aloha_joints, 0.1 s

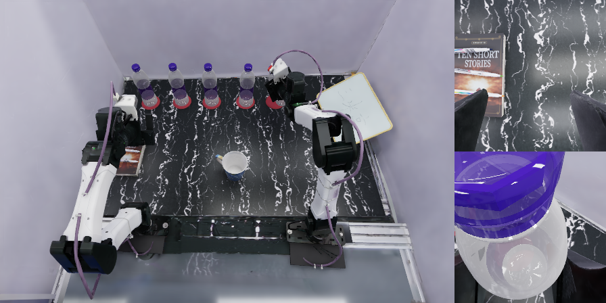R joints 12 114 74 23 -8 -23, 566 -176 156, 90 34 -29, 43 -84 35, 58. L joints 2 50 55 -42 1 0, 260 311 229, 81 1 -58, 1 -100 0, 90. Camera -214 -38 958, 49 5 -87, 6 -100 -3
[0.036, 0.871, 0.955, -0.725, 0.009, 0.005, 0.99, 0.207, 1.989, 1.291, 0.395, -0.143, -0.394, 0.64]

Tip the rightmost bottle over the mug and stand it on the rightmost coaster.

[0.036, 0.871, 0.955, -0.725, 0.009, 0.005, 1.00, 0.163, 2.084, 1.448, 0.378, -0.213, -0.224, 0.20]
